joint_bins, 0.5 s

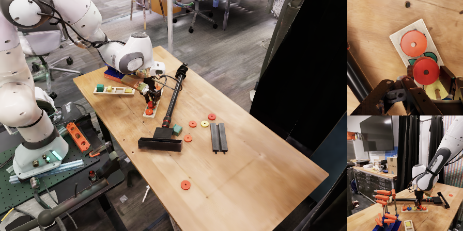R joints -13 10 8 -141 -15 151 -8, 482 -48 42, 0 -12 -99, -29 95 -11, 35. Camera 82 -814 862, 39 56 -73, 82 -57 0

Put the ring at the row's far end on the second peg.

128 142 130 154 133 89 122 0
